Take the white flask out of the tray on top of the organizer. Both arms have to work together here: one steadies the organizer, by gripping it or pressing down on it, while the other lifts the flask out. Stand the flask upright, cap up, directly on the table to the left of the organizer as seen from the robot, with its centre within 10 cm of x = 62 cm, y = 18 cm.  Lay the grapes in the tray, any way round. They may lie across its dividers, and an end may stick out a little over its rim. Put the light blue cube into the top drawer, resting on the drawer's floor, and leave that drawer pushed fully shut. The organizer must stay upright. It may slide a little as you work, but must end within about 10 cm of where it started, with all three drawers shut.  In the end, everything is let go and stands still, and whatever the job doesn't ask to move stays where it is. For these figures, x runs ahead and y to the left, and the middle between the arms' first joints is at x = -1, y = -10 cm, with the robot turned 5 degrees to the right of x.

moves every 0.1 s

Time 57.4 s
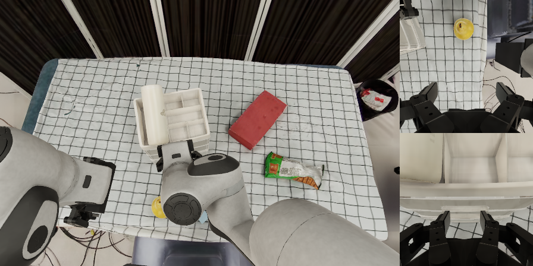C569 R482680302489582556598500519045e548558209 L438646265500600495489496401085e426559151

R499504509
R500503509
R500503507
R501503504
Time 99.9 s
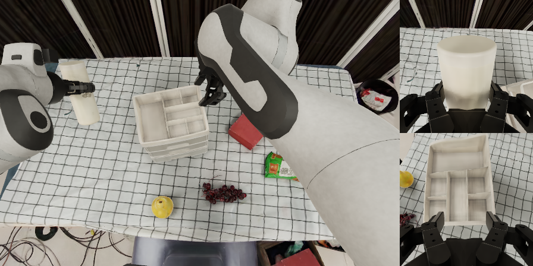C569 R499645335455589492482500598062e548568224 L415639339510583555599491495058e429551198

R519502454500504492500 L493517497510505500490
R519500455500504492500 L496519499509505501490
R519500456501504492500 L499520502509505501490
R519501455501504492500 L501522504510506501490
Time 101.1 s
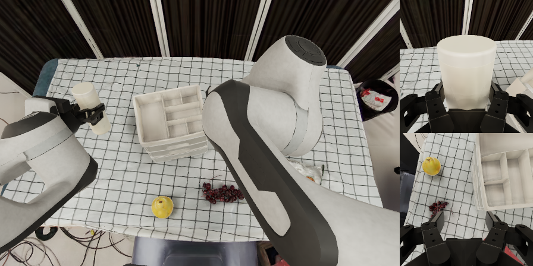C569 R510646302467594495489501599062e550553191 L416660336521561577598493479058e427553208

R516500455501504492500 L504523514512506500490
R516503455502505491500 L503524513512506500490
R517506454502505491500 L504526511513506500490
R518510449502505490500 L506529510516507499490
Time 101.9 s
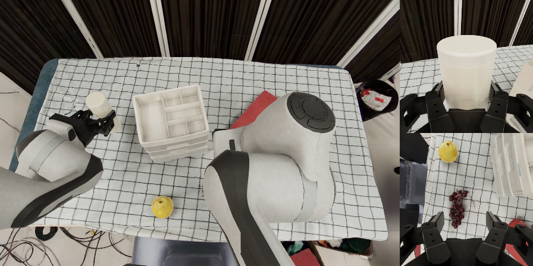C569 R517652280478598498495501600062e551551171 L419674339530541586595498469058e424558220

R512540467501506488500 L506535504511505499490
R510545474501506488500 L503535503508503499490
R508548481501506489500 L502533504506502499490
R507535488501505491500 L502522505504501499490
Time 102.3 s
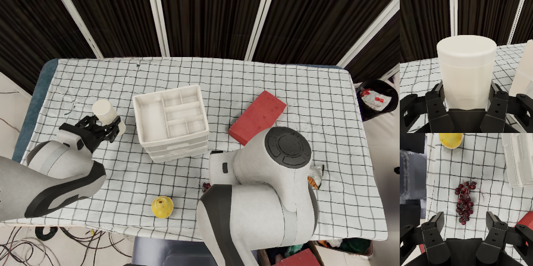C569 R519664273487599499499501600062e550551168 L420684339532536588594499466058e423562228

R505537493501504492500 L502517505503501499490
R504537498501504492500 L501512506503501499490
R503539499500504492500 L501510507503501499490
R502537499499504493500 L501509507503501500490
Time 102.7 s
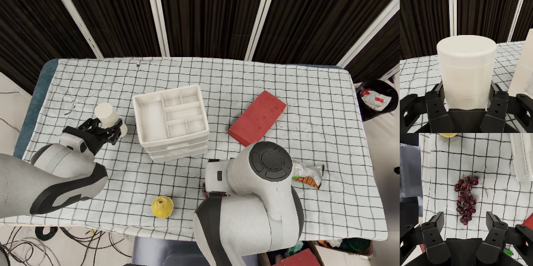C569 R520674272492600500502500600062e549551173 L420688339533535588594499465058e422564231

R502528500499503494500 L501508507
R502523501500503495500 L501507507
R503519501500503495500 L501506507503501499490
R503517501500503495500 L501506507503500499490
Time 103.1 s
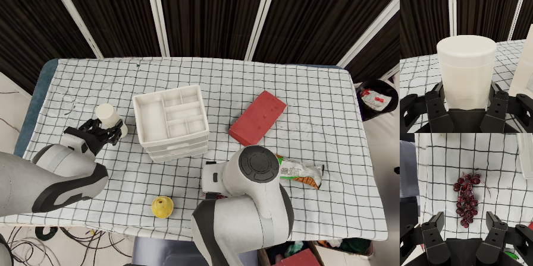C569 R520680272495600500503500600062e548551179 L420689339533535588594500465058e422565232

R503516500500503495500 L501505507
R503515500500502496500 L501505506
R503514500501502496500 L502505506
R503514500501502496500 L502504506
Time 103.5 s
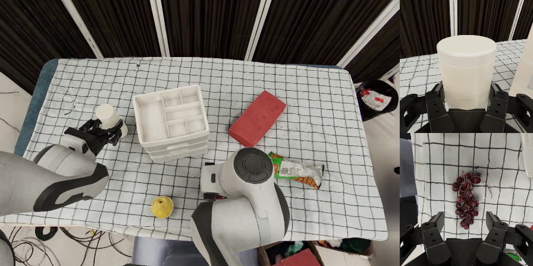C569 R520683272496600500504500600062e548551181 L420690339532535588594500466058e422565233

R503513500501502496500 L502504506
R503510499500502497500 L502504506
R503507499500502497500 L502503506
R503505500500502497500 L501504506
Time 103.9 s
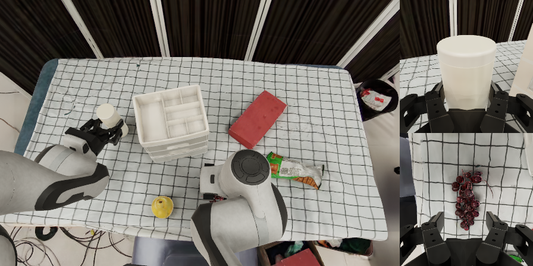C569 R520686272497600500505500600062e547551184 L420691340533534588594500465058e422566234

R503503500500501497500 L500503504
R502503500 L500502502
R502503500
R502502500 L501502499
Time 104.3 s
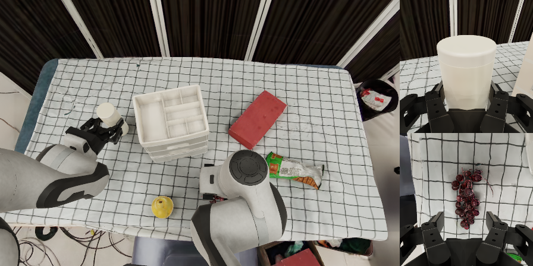C569 R520687272499600500505500600062e547551184 L420691341533532589594500465058e421567235

R501502500 L501501499
L501501499
L501501499
L501501499
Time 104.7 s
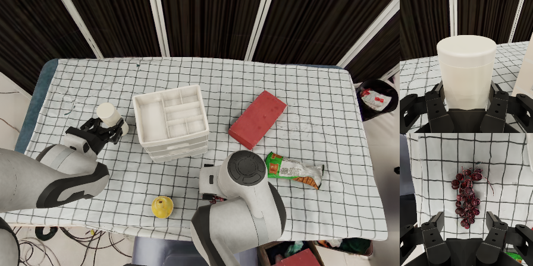C569 R521687272500600500506500600062e547551185 L420691341533532589594500465058e421567235

L501501499
L501501499
L501501499
R499512502500500500514 L501501499499501500527
R498525504500499500514 L501501499499501500527
R498539503500499500512 L501501499499501500527
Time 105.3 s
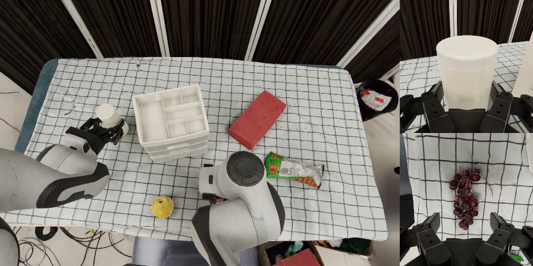C569 R520688273500600501506499600074e547552186 L420691341533532589594500465065e421567235

R498550502 L500501499499500500519
R499544500 L499501499499500500510
R499544500
R500543500
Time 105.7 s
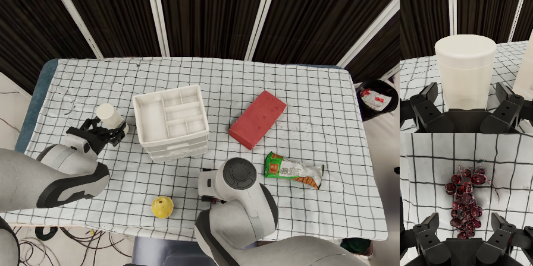C569 R520702273500600500504500600077e547555200 L420691341533533589594500465085e421567235

R501539502 L497498491
R501537502 L494496482
R502526504 L490493469
R501515504 L487488457
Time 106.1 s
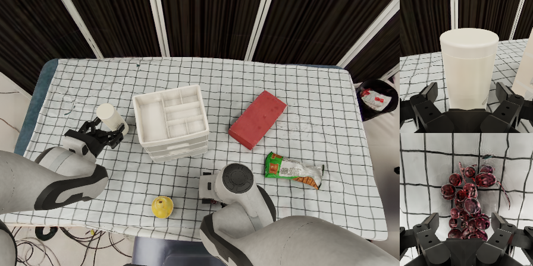C569 R520712272500600500505500600077e547559209 L418693337532535588594499466085e420566234

R500506505 L489484459
R500501505 L490473458503502499500
R500499504 L494467461503502499500
R501499503 L496465464503502499500
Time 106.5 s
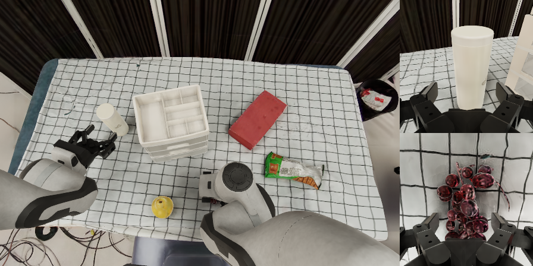C569 R520713273499600500505500600077e547560211 L413691329532536588594500466085e419563228

L498467467503501498500
L499469471503501498500
L501473475502501497500
L502477479502501497500
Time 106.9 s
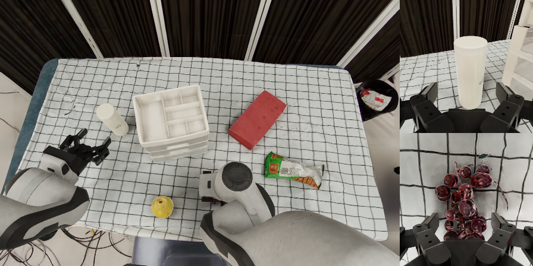C569 R520713273500600500505500600077e547560211 L411684322532535588594502466085e419558220

L502480482501501497500
L502482483501501497500
L502483484501501497500
L502484485
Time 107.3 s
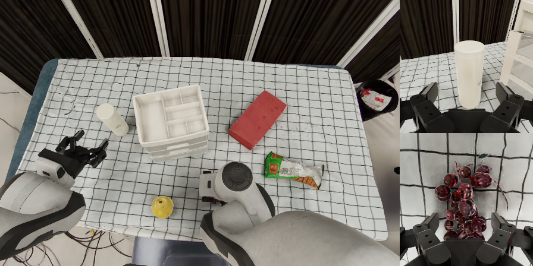C569 R520713273500600500505500600077e547560211 L411681320532534588594502465085e419557216

L502484485
L502486487
L503488489
L503490490
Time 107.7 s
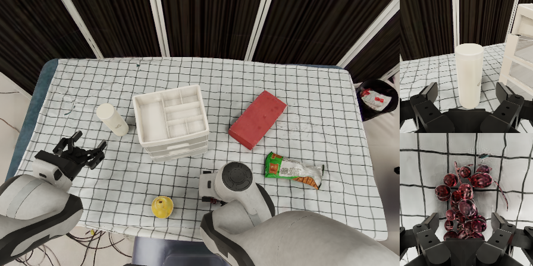C569 R520713273500600500505500600077e547560211 L410679318532533589594502465085e420556213

L504492491
L504493492
L503493492
L503493493
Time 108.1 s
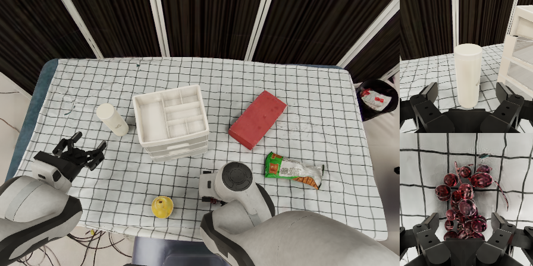C569 R520713273500600500505500600077e547560211 L410679317533533588594501465085e420555212

L503494495
L503496497
L503498499
L502501501
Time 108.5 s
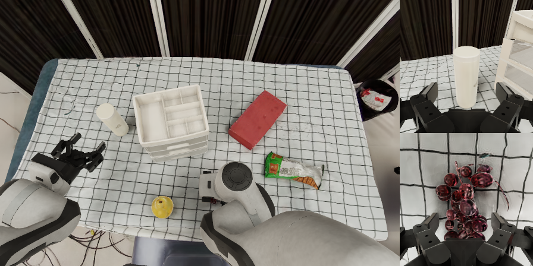C569 R520713273500600500505500600077e547560211 L411677315533533589594500465085e420555210

L501502502
L500502502
L499502502
L499502502
L499502502
L499502502
L499502502
L499502502
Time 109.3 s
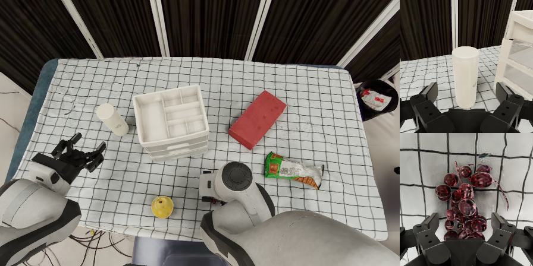C569 R520713273500600500505500600077e547560211 L411677315533533588594500465085e420554210

R500500500500499500460 L499502502
R500500500500499500460 L499502502
R500500500500499500460 L499502502
R500500500500500500460 L499501502
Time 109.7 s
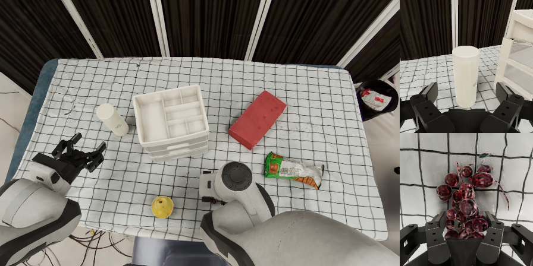C569 R520713273500600500505500600053e547560211 L411677316533533588594499465085e420555210

R500500500500500501460
R499501499500500501460
R500501499500500501460
R500501499500500501460
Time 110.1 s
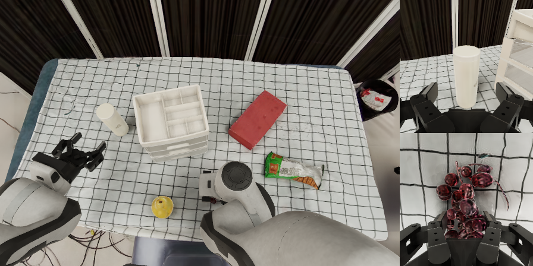C569 R520713273500600500505500600050e547560211 L411677316533533588594500465085e420555210

hold
hold
R500502499
R500502499
